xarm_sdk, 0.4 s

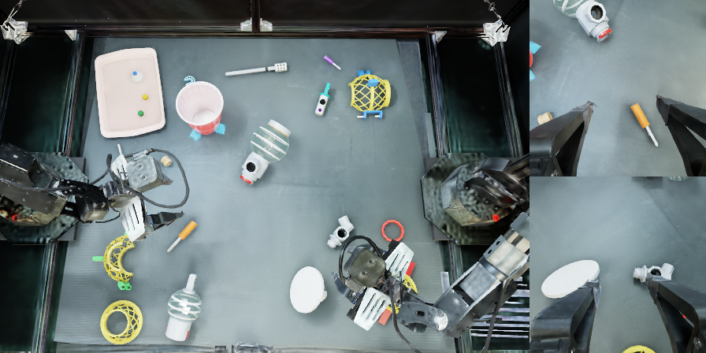R -150 -166 135, 43 53 -73, 82 -56 8, 43. L -28 156 133, 17 -67 -73, -93 -35 10, 59. Camera -207 -15 934, 27 -1 -96, 0 -100 1
right.set_servo_cartesian([-149.9, -166.4, 135.4, 173.5, -42.5, 60.2])
right.set_gripper_position(609)
left.set_servo_cartesian([-27.9, 155.8, 133.1, 171.8, -42.7, -63.8])
left.set_gripper_position(845)

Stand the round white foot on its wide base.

right.set_servo_cartesian([-198.9, -162.2, 104.9, 164.1, -40.1, 69.6])
right.set_gripper_position(592)
